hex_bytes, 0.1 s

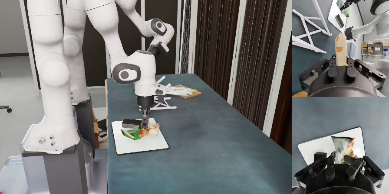R -4 533 1000, 1 100 -1, -6 -1 -100, 32. L -27 395 1453, -54 64 -55, -59 -75 -29, 33. Camera 591, 0 37 93, 100 1 0

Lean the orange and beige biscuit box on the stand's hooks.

7FE80280F800800800FEC87A7E680280279C847FFF
